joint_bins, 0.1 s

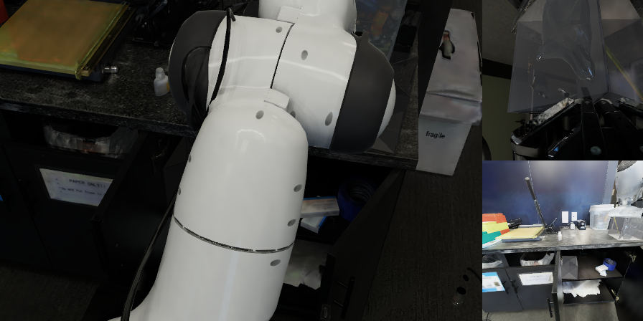R joints -9 32 9 -96 -79 140 106, 783 -109 533, 51 -58 -64, 75 66 0, 3. Camera -192 -103 1228, 68 18 -71, 26 -97 0

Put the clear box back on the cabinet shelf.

128 128 128 128 128 128 128 1
